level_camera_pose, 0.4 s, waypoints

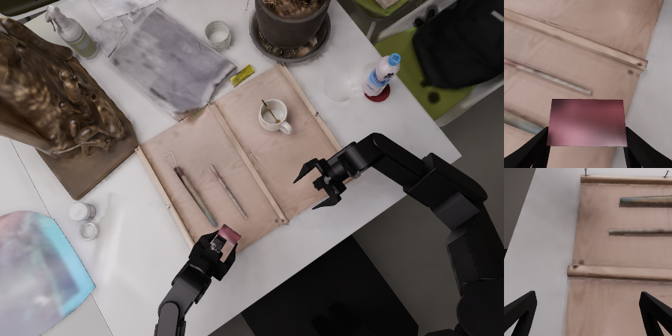R 148 920 101, -66 59 -46, -57 1 82, 84. L -73 927 -25, 43 67 60, 82 -2 -57, 57. Camera 1065, 0 98 18, 100 0 0
R537730275434559454443501582084 L482732244543567560582498443057

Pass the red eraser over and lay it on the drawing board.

R537730275434559454443501582085 L505732256554568550568500426016
